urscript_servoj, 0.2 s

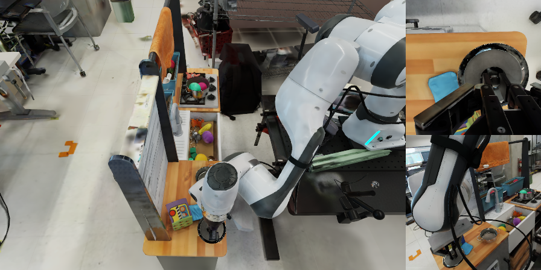R joints 27 57 5 -88 -11 147 38, 584 359 85, 1 -1 -100, 0 100 -1, 18. Camera 620 634 895, 1 -64 -77, -100 -3 1
servoj([0.4707, 0.9985, 0.0845, -1.5429, -0.1873, 2.5605, 0.6704])
rq_move(204)

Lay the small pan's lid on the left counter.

servoj([0.4747, 1.0848, 0.0949, -1.4460, -0.1757, 2.5357, 0.6702])
rq_move(254)
